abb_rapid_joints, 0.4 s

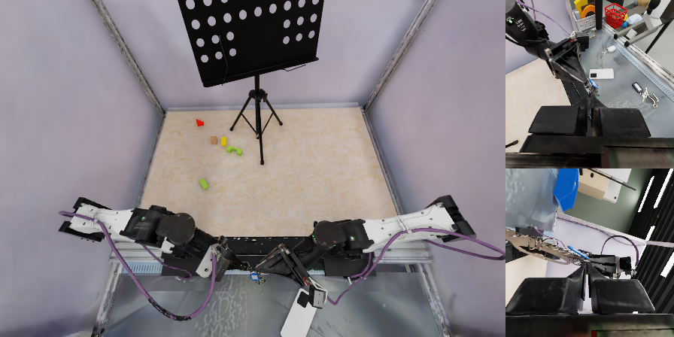R joints 97 47 29 10 -27 -110, -85 18 283, -57 82 -10, -28 -7 96, 3. L joints -100 37 50 -31 16 13, -77 65 288, -42 -86 -30, -87 47 -12, 2. Camera -111 19 860, 48 3 -87, 0 -100 -4
T_ROB_R: MoveAbsJ [96.8,46.9,29.3,9.9,-27.5,-110.0], vmax, fine, tool0;
T_ROB_R: g_MoveTo 3.2;
T_ROB_L: MoveAbsJ [-99.9,36.9,49.7,-31.4,15.7,12.6], vmax, fine, tool0;
T_ROB_L: g_MoveTo 1.9;

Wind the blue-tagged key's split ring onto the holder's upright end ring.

T_ROB_R: MoveAbsJ [103.7,43.0,29.0,10.1,-10.1,-107.2], vmax, fine, tool0;
T_ROB_R: g_MoveTo 0.0;
T_ROB_L: MoveAbsJ [-100.6,33.3,46.8,-25.4,11.5,14.8], vmax, fine, tool0;
T_ROB_L: g_MoveTo 0.0;
